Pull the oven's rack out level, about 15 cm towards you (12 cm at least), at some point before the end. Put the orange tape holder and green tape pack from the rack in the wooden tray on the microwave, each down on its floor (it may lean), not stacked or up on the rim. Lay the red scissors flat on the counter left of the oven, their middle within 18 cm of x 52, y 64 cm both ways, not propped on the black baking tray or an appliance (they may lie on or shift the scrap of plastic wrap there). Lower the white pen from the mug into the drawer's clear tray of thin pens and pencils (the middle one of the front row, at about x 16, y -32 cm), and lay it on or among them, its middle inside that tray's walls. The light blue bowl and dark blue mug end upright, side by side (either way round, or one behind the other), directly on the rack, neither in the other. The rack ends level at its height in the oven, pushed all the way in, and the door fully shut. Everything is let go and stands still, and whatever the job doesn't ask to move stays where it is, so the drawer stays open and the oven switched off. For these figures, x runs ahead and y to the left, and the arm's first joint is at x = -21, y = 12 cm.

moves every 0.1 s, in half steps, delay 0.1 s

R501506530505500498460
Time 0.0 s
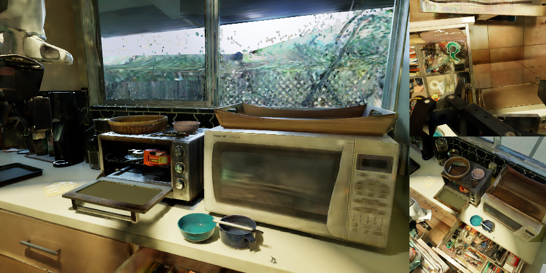C511 R409530371493600495413496550088e341481283

R503512560509498496460
R504518588514498494460
R501516577512498495460
R500516583513500496460
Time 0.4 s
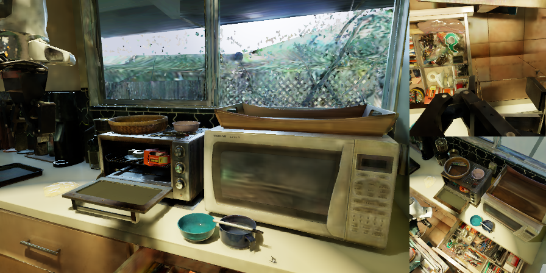C511 R410532378495600498412497548060e342480284

R501516590516502495460
R500516601518502496469
R498514578513502496480
R499514580513502496489
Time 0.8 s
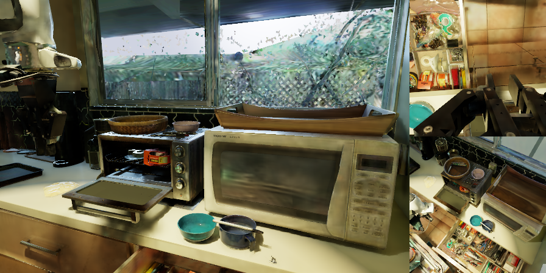C511 R410534389499600505411496546020e344478287

R500516588516502495500
R500516601518500496500
R497514580513500497500
R498516582513502497500
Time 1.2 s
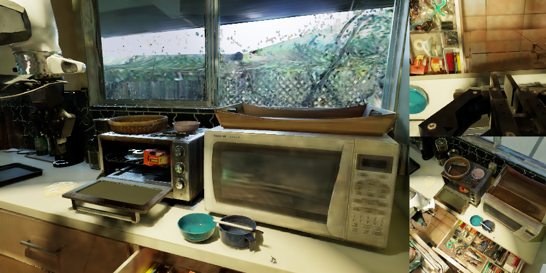C511 R411536400502599511411496545014e347476290

R501514590515502497500
R502514602519502494500
R499512580515502497500
R498514582515500497500
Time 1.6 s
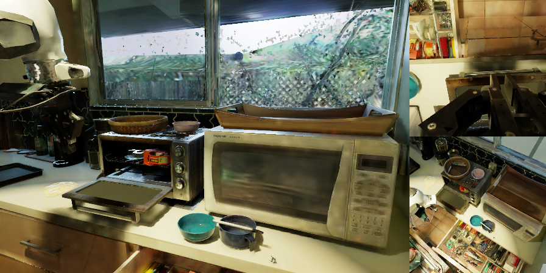C511 R411538412505598518410496544014e349474295

R500514588515500497500
R502514602518500496500
R499512580514502498500
R499512585514502498500
